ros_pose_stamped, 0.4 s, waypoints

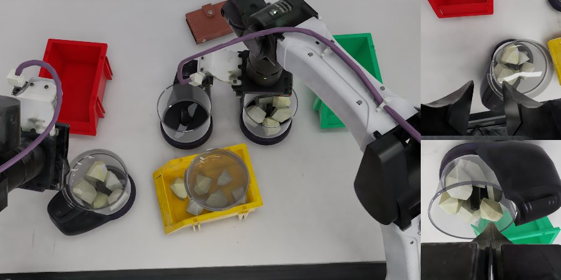R 387 -110 108, 12 1 -99, 99 -4 12, 0. L 230 263 172, 57 -10 -81, -18 -98 0, 40. Camera -1 13 868, 36 0 -93, -1 -100 0
right_pose: {position: {x: 0.3872, y: -0.1095, z: 0.1079}, orientation: {x: 0.721, y: 0.690, z: 0.047, w: 0.035}}
right_gripper: {position: 0.0000}
left_pose: {position: {x: 0.2305, y: 0.2628, z: 0.1716}, orientation: {x: 0.949, y: -0.086, z: 0.304, w: 0.027}}
left_gripper: {position: 0.0398}

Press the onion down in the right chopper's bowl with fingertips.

right_pose: {position: {x: 0.3897, y: -0.1136, z: 0.0850}, orientation: {x: 0.715, y: 0.697, z: 0.028, w: 0.036}}
left_pose: {position: {x: 0.2305, y: 0.2628, z: 0.1716}, orientation: {x: 0.949, y: -0.086, z: 0.304, w: 0.028}}
